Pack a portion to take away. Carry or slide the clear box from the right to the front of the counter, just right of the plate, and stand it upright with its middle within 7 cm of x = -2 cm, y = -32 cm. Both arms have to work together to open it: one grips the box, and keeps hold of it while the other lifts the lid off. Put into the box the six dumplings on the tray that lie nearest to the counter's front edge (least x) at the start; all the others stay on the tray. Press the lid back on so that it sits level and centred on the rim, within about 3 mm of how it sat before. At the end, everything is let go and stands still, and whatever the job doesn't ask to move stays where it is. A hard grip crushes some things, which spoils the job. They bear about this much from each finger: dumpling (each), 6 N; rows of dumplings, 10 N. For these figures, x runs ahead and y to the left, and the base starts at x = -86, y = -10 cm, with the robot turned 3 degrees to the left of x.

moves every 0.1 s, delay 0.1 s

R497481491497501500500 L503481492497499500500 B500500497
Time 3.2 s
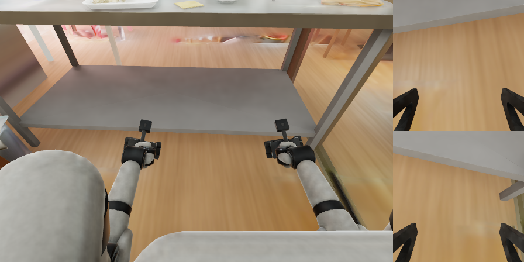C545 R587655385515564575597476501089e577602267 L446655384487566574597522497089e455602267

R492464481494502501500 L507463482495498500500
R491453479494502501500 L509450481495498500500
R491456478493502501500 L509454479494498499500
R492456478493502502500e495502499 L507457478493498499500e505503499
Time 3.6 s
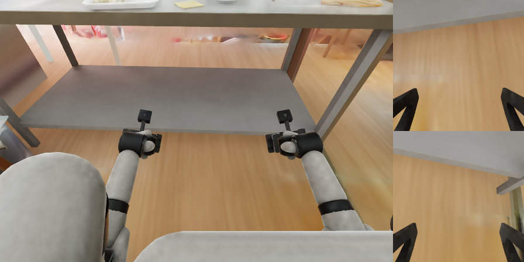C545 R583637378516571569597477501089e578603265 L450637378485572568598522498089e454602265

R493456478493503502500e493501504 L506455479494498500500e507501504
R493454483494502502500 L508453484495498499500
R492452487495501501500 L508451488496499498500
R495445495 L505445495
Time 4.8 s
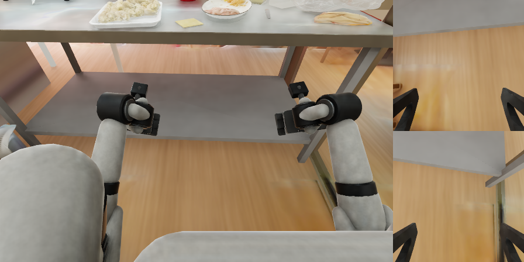C545 R579605370516576563598479501089e582594271 L452605370484577562598521499089e451594271

R500465500501499500500 L500463500502501499500
R500472499497502500500 L500473499498499499500
R501465500501500500500 L500463500502501499500
R500473500499500500500 L502473499497499500500
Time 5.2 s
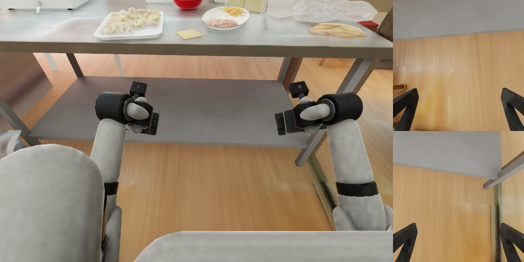C545 R582609367516576563598480499089e582599268 L453609368484576563598522498089e452598270

R500484499497502500500 L502483499
R500473500499500500500 L501474499499500499500
R498475499498501500500 L503474499499500499500
R499465500501499500500 L502463500502501499500
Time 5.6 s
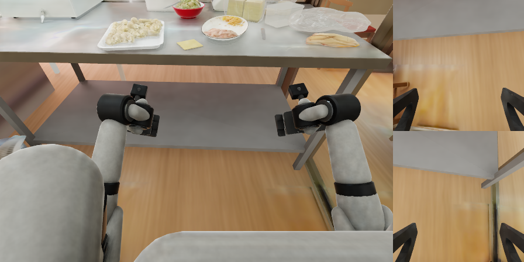C545 R576615365516577562598480499089e576603266 L447615366484577561598521498089e447602267

R500473499498501499500 L500473499499499500500
R499464500501499500500 L500463500502501500500
R500472499498501500500 L500473499498499500500
R500465500501499500500 L501463500502501500500
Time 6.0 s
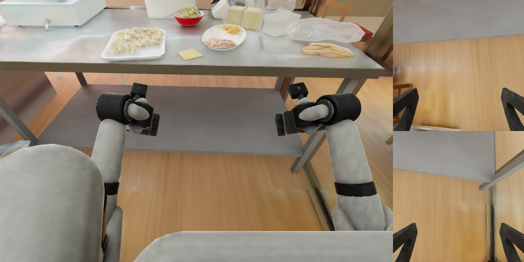C545 R580612368516576563598480500089e581600268 L452612367484577562598521499089e451600269

R499472499498501500500 L501473499498499500500
R501465501501500500500 L501463500502501499500
R499472500497501500500 L501473499498499499500
R501465500501499500500 L501463501502501499500
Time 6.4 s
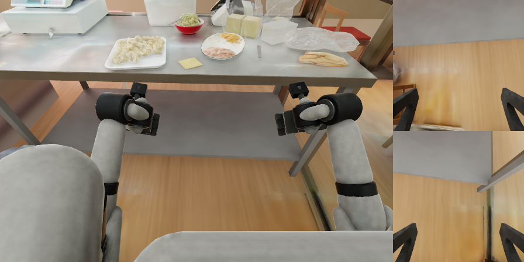C545 R581611368516576563598480500089e583600269 L453610368484576563598521499089e452599269

R499472499497502500500 L501473499497499500500
R500465500501499500500 L500464500501501500500
R499473500499500500500 L501474499499500499500
R498484499496502500500 L501482499497498500500
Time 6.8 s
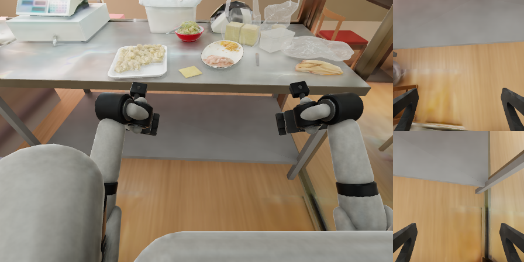C545 R579611368516576563598479499089e580600269 L451611369485576563598521497089e449600270

R499473499499500500500 L500472500500499500500
R499475499498501500500 L503473499499500500500
R500464500501499500500 L502462500502501500500
R500473499498501500500 L502473499498499500500
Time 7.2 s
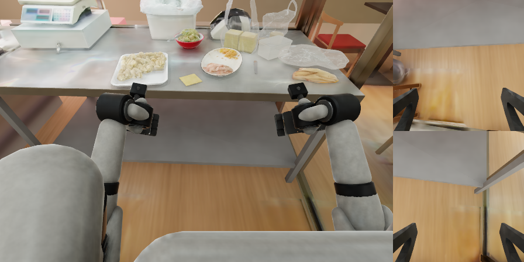C545 R577609370515576563598480501089e579598271 L448609369483577562598521500089e449597270

R500465500501499500500 L502464500501501499500
R500472499498501500500 L501473499498499500500
R500464501501499500500 L502463500502501500500
R499472500497501500500 L499472499498499500500
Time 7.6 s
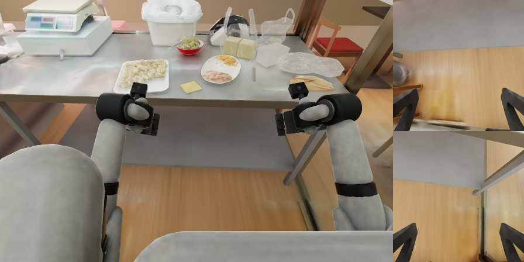C545 R579608367516576563598480500089e581596268 L451607368484577562598522499089e450596269

R501465500501500500500 L501464500501501499500
R500472499497502500500 L501473499497499500500
R501464500501500500500 L500462500502501500500
R500473499499500500500 L500471499498498500500
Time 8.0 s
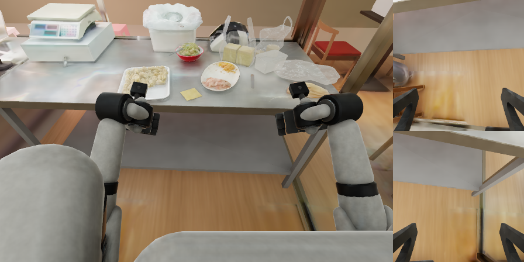C545 R578612371515576563598480500089e580601271 L450611371485577563598521498089e449600272

R499484499496502499500 L501482499497498500500
R500473500499500500500 L499474499499499500500
R499475499498501500500 L503474499499500500500
R500463500501499500500 L502463500502501500500
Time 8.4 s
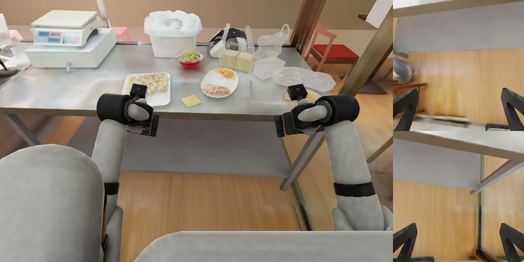C545 R578612368516577562598480500089e579599269 L450611368484577562598521499089e450599270

R500472500498501500500 L501473499499499500500
R499465500501499500500 L501463500502501499500
R500473499498501500500 L500473499498499500500
R500464500501500500500 L502464500501501499500
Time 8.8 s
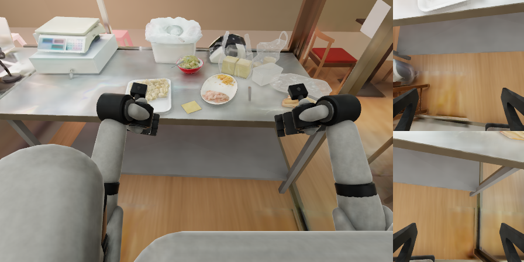C545 R579615368515577562598480500089e580602269 L451613369484577562598521499089e450602270

R499472499498501500500 L500473499498499500500
R500484499497502499500 L502482499
R500493500497502499500 L500494499
R499497500e501498500 L503496500e500498500
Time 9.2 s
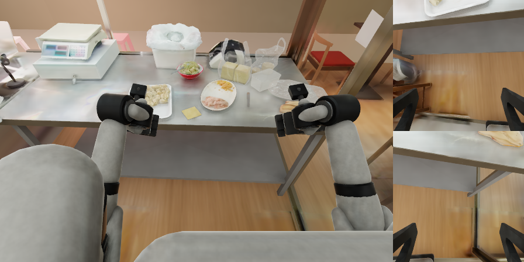C546 R576617369516577562598479501089e579604270 L447616368482577561598522501089e449604269

Re503504500 Le499505500
R500502500e503506500 L502501499e499507500
R500502500e503506500 L502502499e499507500
Re503506500 Le499507500
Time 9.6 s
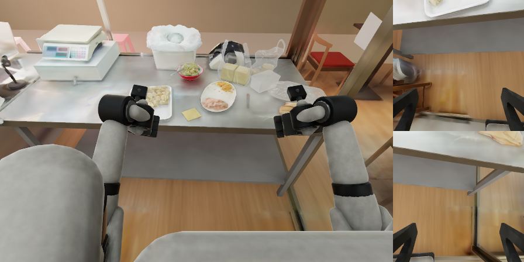C544 R578613370517578561598479500089e580599271 L450612369483578561598522500089e451598271

Re504506499 Le499507501
Re504506499 Le498506502
Re504506499 Le498506502
Re504506499 Le498506502
B505499500
B510497501
B515496501
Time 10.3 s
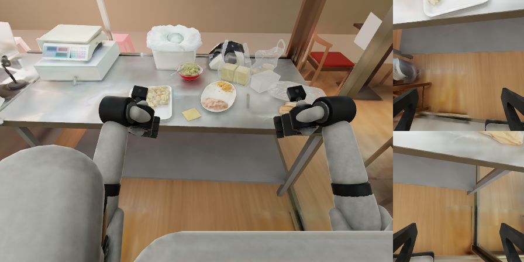C544 R578613370517578561598479500089e580599272 L450612370483578561598522500089e451599271

B517495501
B518494500
B518494500
B518494501
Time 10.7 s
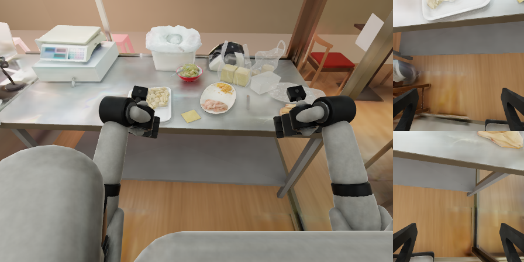C545 R580614369517578561598479499089e580599270 L451613369483578561598522500089e451599270

B518494501
B518494500
B518494500
B519494501
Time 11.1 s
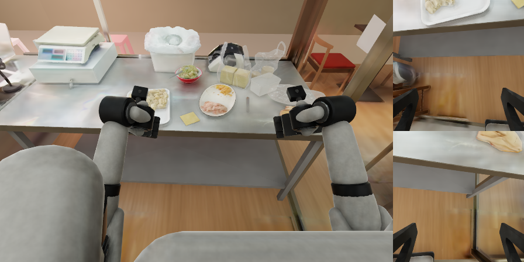C545 R579615368518578560598479498089e578601269 L450615369483578561598522499089e450601270

B519494501
B519494501
B518494501
B518494500
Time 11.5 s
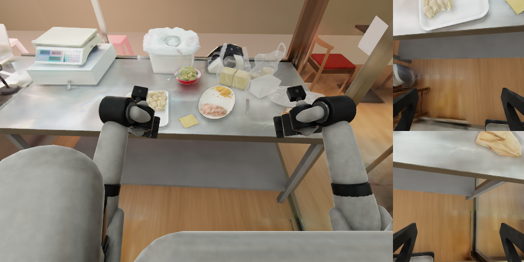C545 R580617369518578560598479498089e580602270 L451616369483578561598522499089e451602270

B518494500
B518494501
B518494501
B518494501
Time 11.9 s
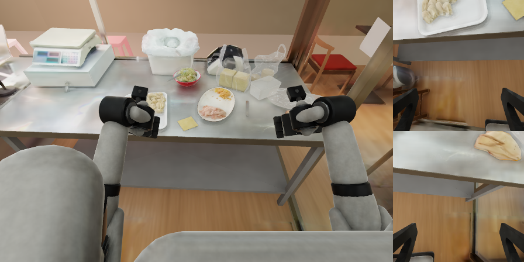C545 R580615368517578560598479499089e580601269 L451615368483578561598522500089e451601269

B518494501
B518494501
B519494501
B519494501
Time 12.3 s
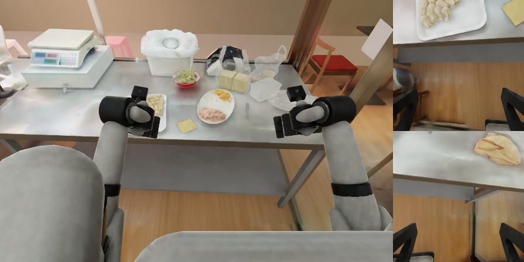C545 R583611369517578561598479499089e583597270 L455611369483578561598522500089e455597270

B519494501
B518494501
B518494501
B518494501
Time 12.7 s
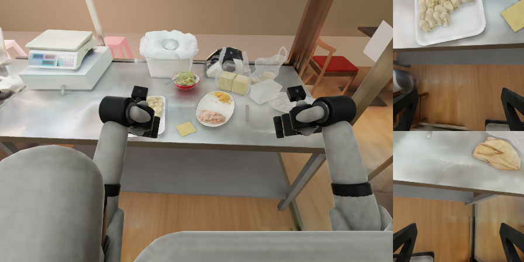C545 R576611371518578560598479499089e576597272 L447611371483578561598522499089e447597273

B518494501
B518494501
B518494501
B518494501
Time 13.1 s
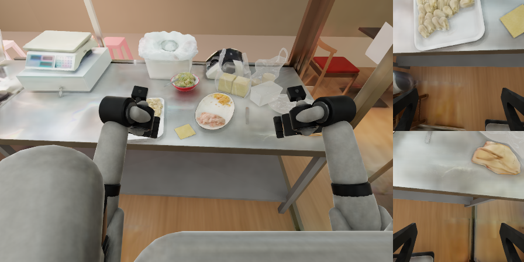C545 R579613369517578561598479499089e579599270 L450612369483578561598522500089e451598270

B518494501
B519494501
B519494501
B519494501
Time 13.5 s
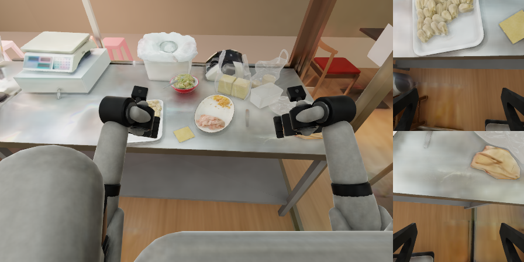C545 R581612365517578561598479499089e582598266 L453612365483578561598522500089e453598266

B518494501
B518494501
B518494501
B518494501
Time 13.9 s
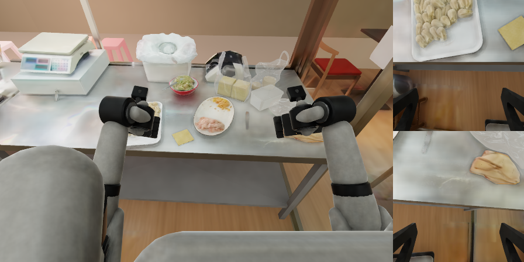C545 R581614368517578561598479499089e581600269 L452614368483578561598522500089e453600269

B518494501
B518494501
B518494501
B518494501
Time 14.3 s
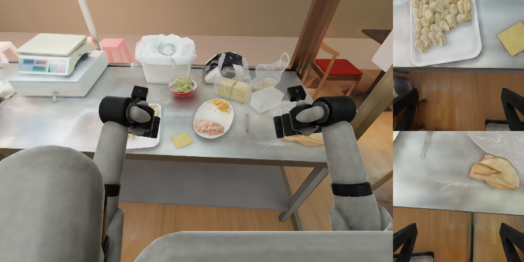C545 R577615369518578560598479499089e577601270 L448615369483578561598522499089e448601270

B518494501
B519494501
B519494501
B519494501
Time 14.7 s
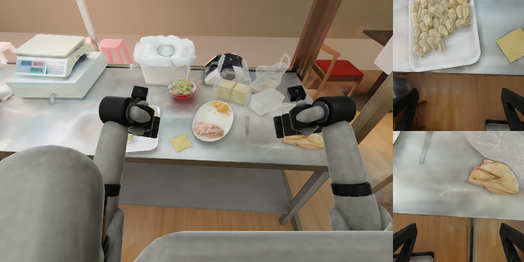C546 R580617367518578560598479498089e580603269 L452616368483578561598522499089e451602269

B518494501
B518494501
B518494501
B518494501
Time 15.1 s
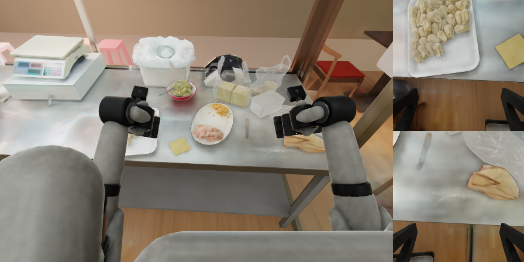C545 R577615370517578561598479499089e578601271 L449614369483578561598522500089e450600270

B518494501
B518494501
B518494501
B518494501
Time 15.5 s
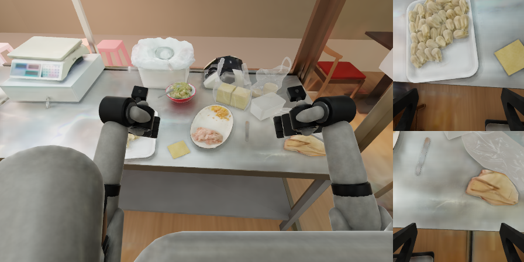C544 R580612368517578561598479499089e580598269 L452612368483578561598522500089e452598269

B518494501
B518494501
B519494501
B519494501
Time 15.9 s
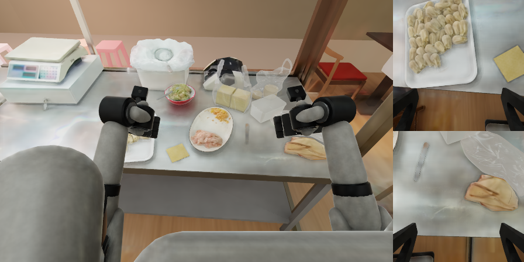C545 R578616369518578560598479498089e578602270 L450615370483578561598522499089e449602271

B519494501
B518494501
B518494501
B518494501
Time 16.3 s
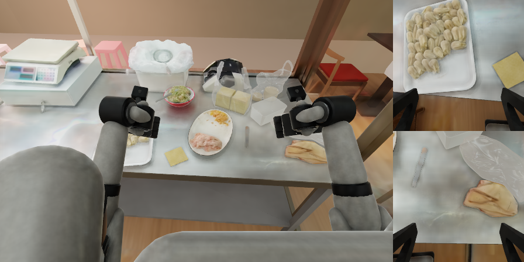C545 R579614368517578561598479499089e579600269 L450614368483578561598522500089e451600269

B518494501
B518494501
B518494501
B518494501
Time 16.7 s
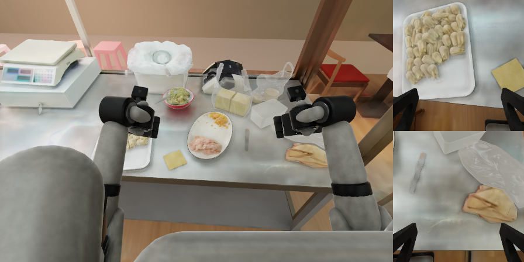C545 R582615368518578560598479498089e582601270 L454614370484578561598522499089e453601271

B518494501
B518494501
B519494501
B519494501
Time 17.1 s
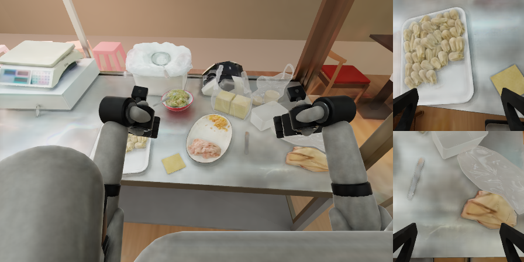C545 R580615371517578561598479499089e581601273 L452614371483578561598522500089e452600272

B519494501
B518494501
B518494501
B518494501
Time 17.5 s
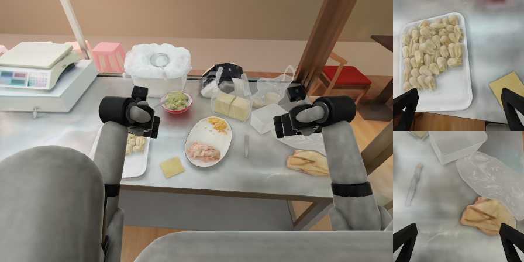C544 R578615369518578560598479498089e577601270 L449614370483578561598522499089e449600271

B518494501
B518494501
B518494501
B518494501
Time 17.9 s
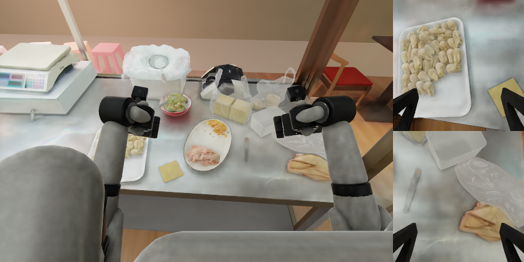C545 R576612365517578561598479499089e576598266 L447611365483578561598522500089e448598266

B518494501
B518494501
B518494501
B518494501
